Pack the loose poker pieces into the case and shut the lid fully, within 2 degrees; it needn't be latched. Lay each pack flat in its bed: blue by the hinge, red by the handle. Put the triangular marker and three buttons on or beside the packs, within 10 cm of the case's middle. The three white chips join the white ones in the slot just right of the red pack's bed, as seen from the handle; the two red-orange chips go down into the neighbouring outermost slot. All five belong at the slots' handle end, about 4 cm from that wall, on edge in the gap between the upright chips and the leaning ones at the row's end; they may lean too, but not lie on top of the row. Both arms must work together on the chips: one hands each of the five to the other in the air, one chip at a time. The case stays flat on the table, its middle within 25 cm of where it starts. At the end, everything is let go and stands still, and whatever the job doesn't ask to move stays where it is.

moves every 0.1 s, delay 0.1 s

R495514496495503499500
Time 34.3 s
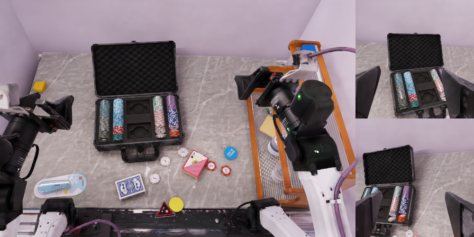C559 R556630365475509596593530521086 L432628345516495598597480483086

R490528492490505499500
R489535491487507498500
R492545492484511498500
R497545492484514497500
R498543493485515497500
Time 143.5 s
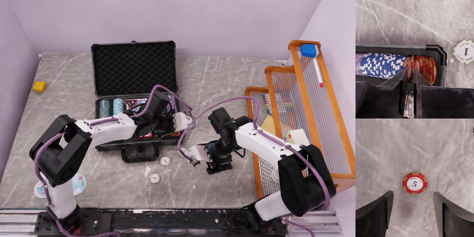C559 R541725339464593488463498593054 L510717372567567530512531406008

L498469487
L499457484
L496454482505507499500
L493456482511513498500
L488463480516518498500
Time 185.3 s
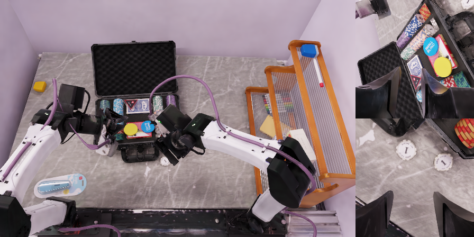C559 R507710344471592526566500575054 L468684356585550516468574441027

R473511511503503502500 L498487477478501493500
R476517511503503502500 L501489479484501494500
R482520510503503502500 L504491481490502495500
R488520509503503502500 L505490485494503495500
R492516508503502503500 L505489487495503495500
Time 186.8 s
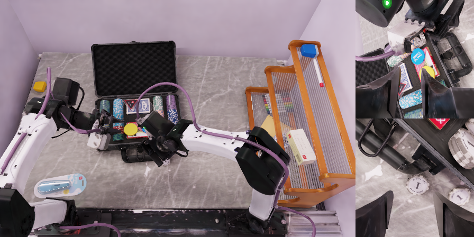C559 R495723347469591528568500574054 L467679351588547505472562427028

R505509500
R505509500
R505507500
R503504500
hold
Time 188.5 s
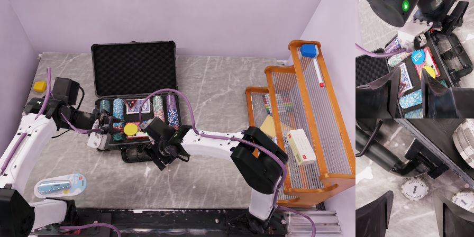C559 R498729347471591529569499573054 L467679351588547506472562427028

R499506501
R499504501
R500503501
R500502501
hold
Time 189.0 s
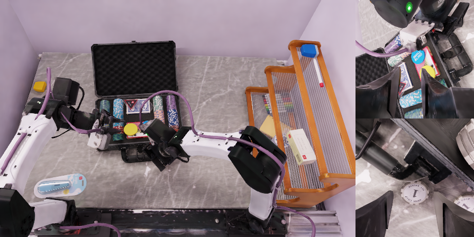C559 R497731347470591529569499573054 L467679351588547506472562427028

hold
hold
R501503501500499500478
R501504501500499500478
R501503500500499500478
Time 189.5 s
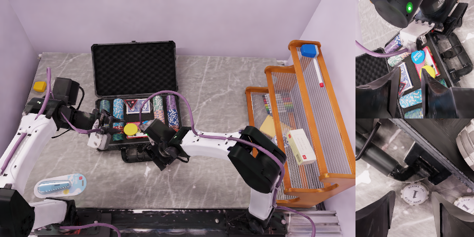C559 R497731347470591530569499573044 L467679351588547506472562427028

R501504499499499500488
R501504499499499500489
R501504499499499500489
R501489499
R501474499
R501473499
R501460499500498501490
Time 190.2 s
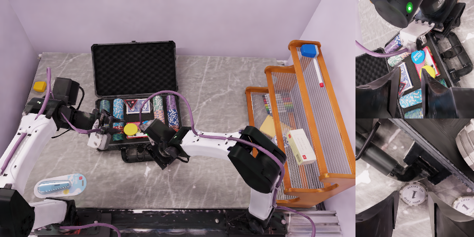C559 R498731347471591529569498573038 L467679351588547506472562427028

R498448502501497503490
R498442504501493507490
R499441505501489509490
R504452505500484511490
R507461503499479512490
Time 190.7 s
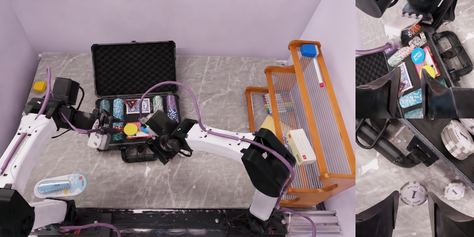C559 R499720348468591528566500575038 L467679351588547506472562427028

R505466502499475514490
R505469500499473515490
R506472497499471515490
R506474495499470516490
R506474494499469516490
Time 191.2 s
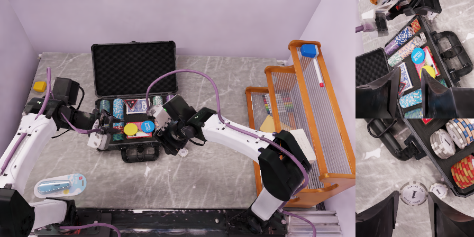C559 R502712352451585517547509588038 L467679351588547506472562427028

R505473493499469517490
R505472492499468517490
R503469492499468518490
R501466494500468519490 L511504499507504500500
R500466495500469520490 L522507498514507500500
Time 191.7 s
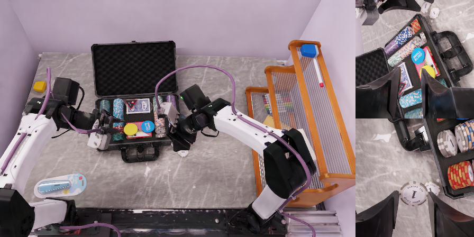C559 R507708353437577499518516597038 L467679351588547506472562427028

R501470494498469519490 L532511497519510501500
R504473491497469518490 L533513499522510501500
R501471490496470518490 L533511505524508500500
R500469488496472518490 L532511508525508500500
R487466485496478516490 L534512509524506500500
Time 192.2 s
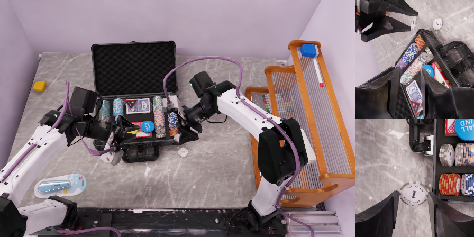C559 R509703356430568480488516598038 L479683347589547501462574445028

R475463483496485513490 L536510510523506500500
R477468483495491510490 L535512512518502499500
R483473484495494508490 L531514514512499499500
R491480486495496506490 L525516515507497499500
R495485489494498505490 L520513514504496499500
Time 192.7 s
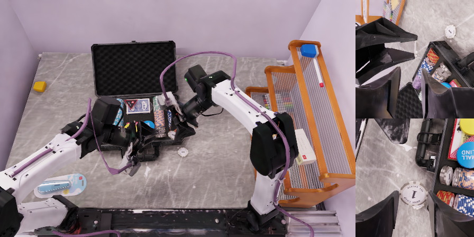C559 R504696355428562468469513594038 L494688347589546501457584468028

R495485491495498505490 L516510511503496499500
R495484492496498506490 L513510509502496499500
R495486493496498505490 L510510507501496500500
R497489494497499504490 L508511506501497500500
R498493496498499502490 L507511505500497500500
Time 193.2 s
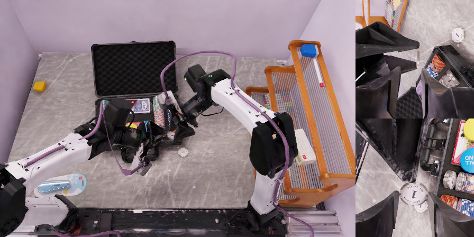C559 R503694353427558465467515593038 L500690349589545503458585470028

R499497497 L507511505
R500499499 L507511504
L505511504
R501501502 L502509503
L500508503
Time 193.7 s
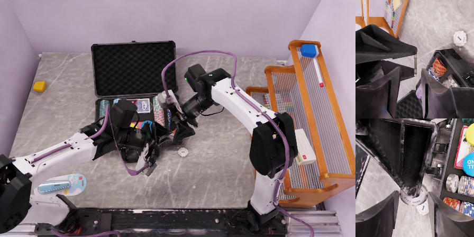C559 R502692352426556463467517593038 L503692349589545504458586470028

L499507503
L499508502
L499508502
L499507502
L499504502
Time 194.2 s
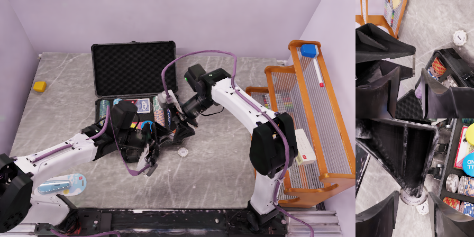C559 R502692352426556463467517593038 L503693350589545505458585469028

hold
hold
hold
hold
hold
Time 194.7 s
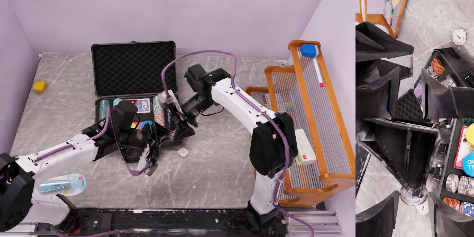C559 R502692352426556463467517593038 L503693350589545506458586469028

L500500499500500500482
L500500499500500500482
L500500500500500500476
L500499501500500500489
R500501500501500500505 L500499501500500500495
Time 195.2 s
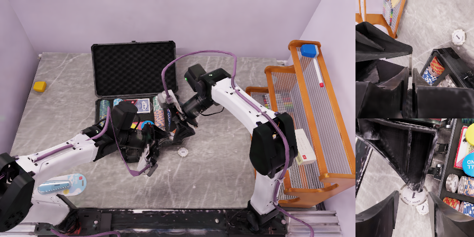C559 R502692352426556463467517593038 L503694350589545506458585469004

hold
R500501500500500500517
R500500500500500500516
R500500500500500500514
hold
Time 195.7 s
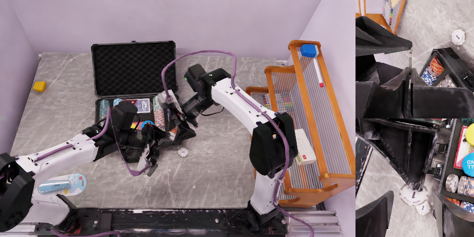C559 R502692352426557463467517593054 L503694350589545506458585469003

R514506501
R528511503500501499500
R527511502
R529512498498506497500 L499500502496496501498
R524510493498509495500 L497500505491491501498
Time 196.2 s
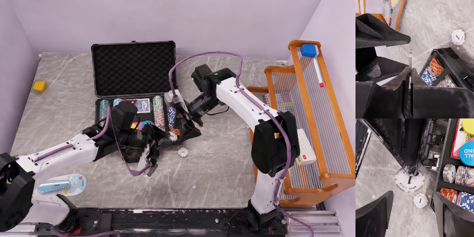C559 R508695355425557466468515594054 L503694350589546506458585468003

R522509491499515493500 L495501508486486502498
R518503495500521491500 L494501510484483502498
R515500501501525490500 L495500511483481502498
R513500504501528490500 L494501511482481502498
R513504504500529489500 L494502510481481502498
